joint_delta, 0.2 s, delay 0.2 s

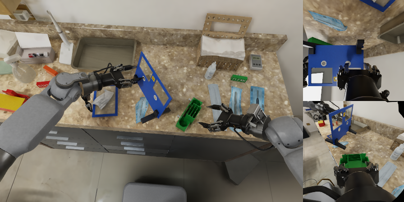R joints -67 -46 31 107 104 -10 -44, 478 -172 93, 39 66 -64, 86 -50 0, 84. L joints 95 42 -60 -90 69 -2 -36, 619 115 165, 53 -78 -34, 84 54 5, 59. Camera 176 24 821, 43 3 -90, 8 -100 0

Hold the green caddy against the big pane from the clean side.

R452491531504513514537501 L500500501500500500500459
